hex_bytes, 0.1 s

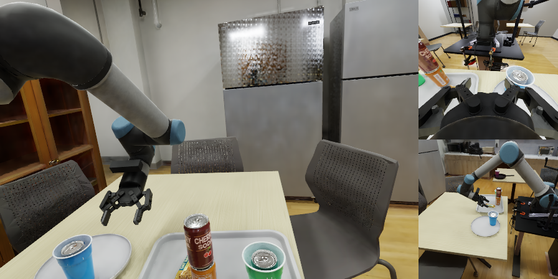R -281 350 590, -10 49 -87, -99 1 12, 85. Camera 503, -2 24 97, 99 10 0

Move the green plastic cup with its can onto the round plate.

7D86A7810800800800011
